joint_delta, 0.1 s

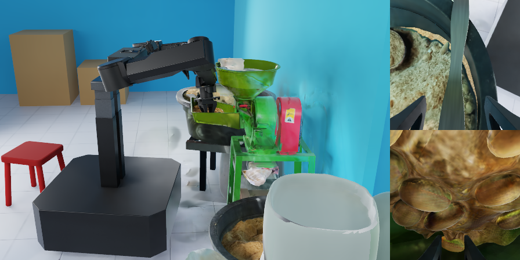R joints -106 13 118 -104 -84 28 74, 358 -42 609, 13 -23 -96, 89 46 1, 20. L joints -63 -76 70 108 98 -60 -70, 239 397 692, 25 -51 -82, -90 -43 0, 54. Camera 488 -1762 1181, -10 93 -34, 99 11 0

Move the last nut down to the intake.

R482504490487490493508496 L500500500500500500500501
